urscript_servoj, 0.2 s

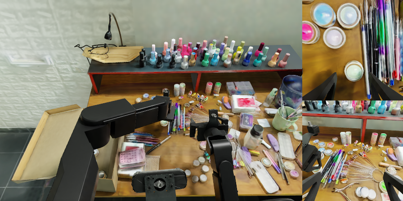R joints -4 6 -1 -121 -5 -1 53, 446 -227 158, 95 1 -32, 1 -100 1, 99. L joints 75 3 -100 57 98 43 -52, 554 -78 42, 25 -9 -96, -30 -95 1, 51. Camera -42 19 855, 66 -4 -75, -9 -100 -2
servoj([-0.0635, 0.0978, -0.0209, -2.1075, -0.0915, -0.0111, 0.9260]) # right
rq_move(2) # right
servoj([1.3021, 0.0535, -1.7463, 1.0006, 1.7115, 0.7559, -0.9054]) # left
rq_move(125) # left

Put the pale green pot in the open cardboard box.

rq_move(4) # right
servoj([1.2848, 0.0599, -1.7505, 0.9834, 1.7113, 0.7485, -0.8968]) # left
